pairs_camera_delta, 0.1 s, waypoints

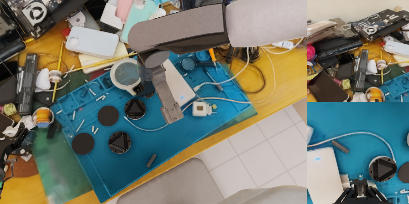R -13 -24 804, -3 35 94, -91 38 -17, 9. L -382 75 697, -18 -56 81, 98 -19 9, 70. Camera 810, 0 -32 -95

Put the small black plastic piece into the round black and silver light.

R: position x=-31 y=+5 z=+1 rotation rx=-3.8 ry=+5.4 rz=+20.8 grip=-9
